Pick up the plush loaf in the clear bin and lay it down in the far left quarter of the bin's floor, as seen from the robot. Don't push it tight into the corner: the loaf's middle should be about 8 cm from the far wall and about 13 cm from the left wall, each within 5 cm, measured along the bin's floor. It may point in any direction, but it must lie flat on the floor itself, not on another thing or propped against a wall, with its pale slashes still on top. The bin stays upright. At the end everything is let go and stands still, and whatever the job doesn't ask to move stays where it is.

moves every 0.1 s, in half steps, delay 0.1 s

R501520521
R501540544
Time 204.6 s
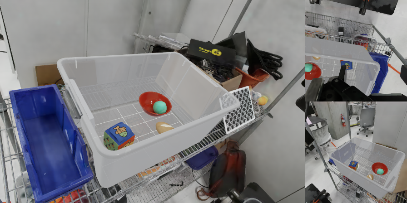C539 R549522289483598508431494428088e644460197

R503558565
R506570581497500499500
R509572588
R510570590
R510568590499500496500
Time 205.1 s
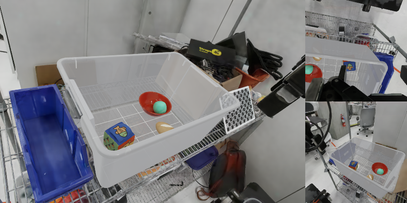C539 R549532298482598506430492429088e639457203

R510566590
R508548574
R507544576499498496500
R506544579497498497500
R507548589497500497500
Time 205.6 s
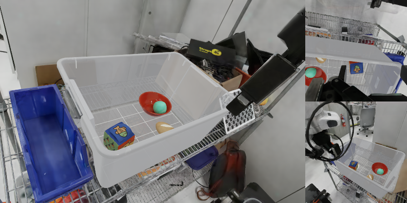C539 R551544310484599504430491430088e632454213

R505540577
R504544580497500497500
R502548580495500498500
R502552587492500496500
R502542574495500498500
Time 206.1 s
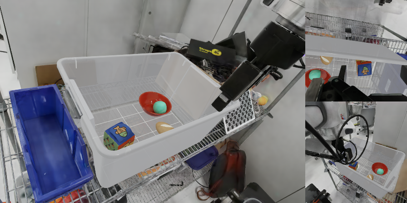C539 R553553322486599502429491430088e625454224

R499546577493500498500
R498548580494500500500
R500554585492500501500
R500544575494500500500
R501550577493500498500
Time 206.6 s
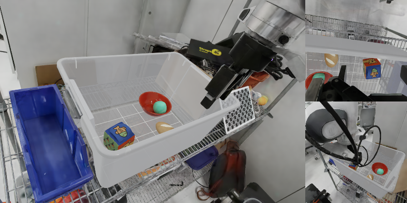C539 R554562333488599497428490432088e616456236

R499552579493502498500
R500558585491502499500
R499546573491500499500
R502550574491500499500
R501554572490500497500
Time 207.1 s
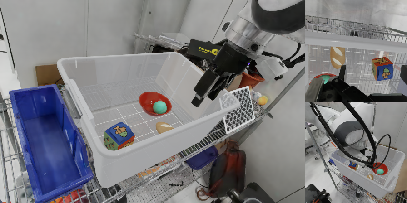C539 R555572345490599494426489433088e609461249

R502558576489502498500
R501548561489500498500
R502554563489500498500
R503558565489500498500
R504564569487502499500
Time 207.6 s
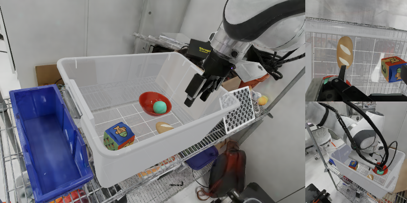C539 R556583356493599490425488435088e602468261

R503552559489500498500
R502560557489500498500
R500564558489500500500
R501572559489500500500
R501560549491500499500
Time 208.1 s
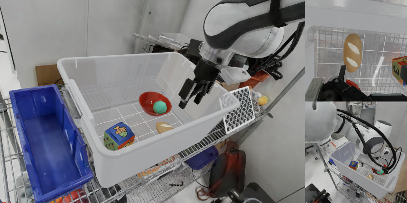C539 R557594365495599486424487436088e598478272

R500568545491500499500
R497574539492500501500
R496576536492500501500
R497566531492500503500
R494560524494498502500
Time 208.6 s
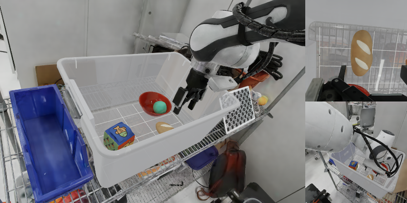C539 R558608371497598483423486438088e595489280

R493550515
R491542510
R490536508
R491530510498500507500
R491526510500500506500
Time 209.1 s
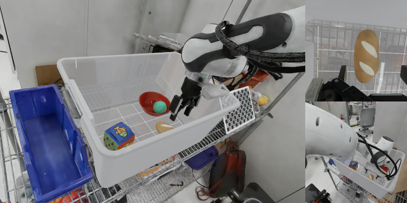C539 R558617372498598480423486438088e593496284

R492522512500500506500
R492522512
R491522510
R491520510500500506500
R493514509
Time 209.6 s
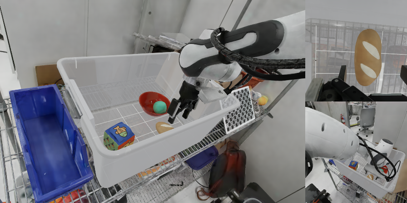C539 R558621372498598480423486438088e593498285

R493508511
R493504511
R493502511
R493502509
R495502508
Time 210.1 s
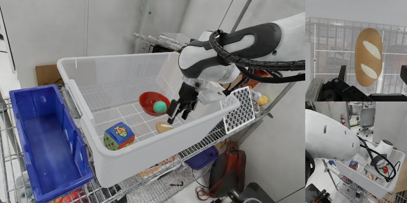C539 R558622373497598480423485438088e593499286

R496504506
R497502503
hold
hold
hold
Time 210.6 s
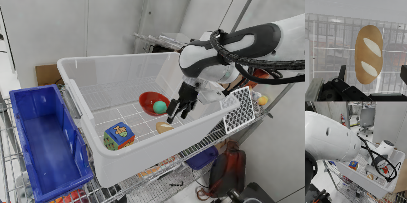C539 R557623374495598480424483438088e593500287

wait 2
R495524498500498500500
R488548496
R487568494
R490574491
R493568492
R497544497
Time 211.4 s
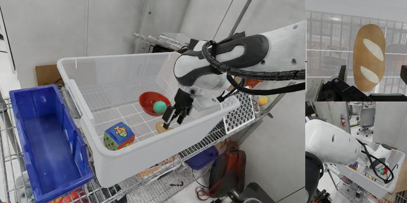C539 R555631372495598480424483437088e592504288

R497532499
R496524500
R497522497
R497522497
R497522497
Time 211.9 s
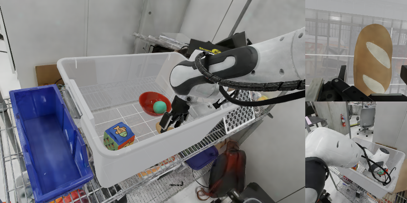C539 R555638371495598480424483437088e591508289

R497520497
R497520497
R499518496
R499514498
R500508500
